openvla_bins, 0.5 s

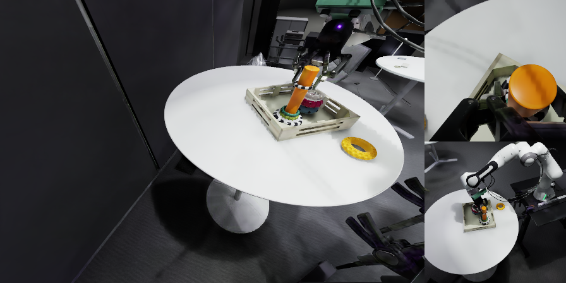R 278 -177 447, -48 86 18, -70 -50 51, 58. Camera 350, 1 -69 -72

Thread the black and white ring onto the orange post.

126 153 155 128 128 128 52
